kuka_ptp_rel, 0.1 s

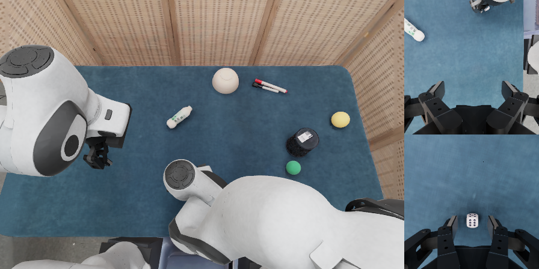R joints 29 12 19 -153 -15 164 82, 258 68 30, 0 0 -100, -91 -42 0, 45. L joints 0 -40 1 -154 1 112 45, 322 261 296, -4 0 -100, -100 -1 4, 85. Camera 167 7 873, 35 4 -94, 12 -99 0

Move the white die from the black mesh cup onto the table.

R: PTP_REL {A1 -0.90, A2 -3.79, A3 1.95, A4 -0.28, A5 4.84, A6 -3.16, A7 -3.53}
R: GRIP(84.9)
